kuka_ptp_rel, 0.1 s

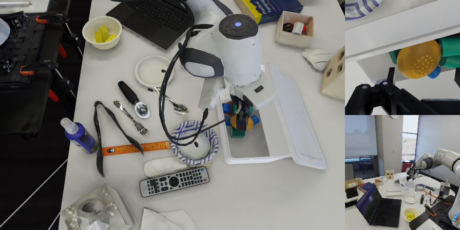R joints -11 79 -12 -56 19 152 -9, 783 -260 70, 29 -10 -95, 32 95 0, 83. Camera 537 -553 689, 3 45 -89, 100 -6 0

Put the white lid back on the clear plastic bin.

PTP_REL {A1 -0.07, A2 -2.84, A3 0.06, A4 -2.03, A5 -0.39, A6 -1.62, A7 -1.67}
GRIP(84.4)
